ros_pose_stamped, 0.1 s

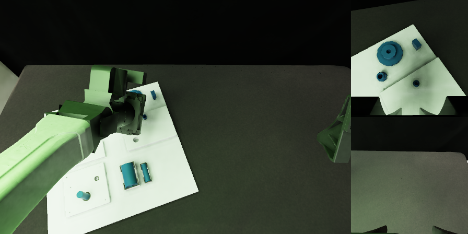R 336 -253 232, 73 -1 -68, -1 -100 1, 74. L 444 164 62, 56 -12 -82, -20 -98 0, 28. Camera 201 32 567, 47 3 -88, 1 -100 -2
right_pose: {position: {x: 0.3356, y: -0.2525, z: 0.2320}, orientation: {x: 0.916, y: -0.002, z: 0.401, w: 0.004}}
right_gripper: {position: 0.0740}
left_pose: {position: {x: 0.4440, y: 0.1636, z: 0.0617}, orientation: {x: 0.949, y: -0.097, z: 0.297, w: 0.031}}
left_gripper: {position: 0.0284}

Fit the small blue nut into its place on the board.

right_pose: {position: {x: 0.3355, y: -0.2525, z: 0.2318}, orientation: {x: 0.916, y: -0.002, z: 0.400, w: 0.004}}
left_pose: {position: {x: 0.4606, y: 0.1524, z: 0.0655}, orientation: {x: 0.945, y: -0.100, z: 0.310, w: 0.035}}
left_gripper: {position: 0.0285}
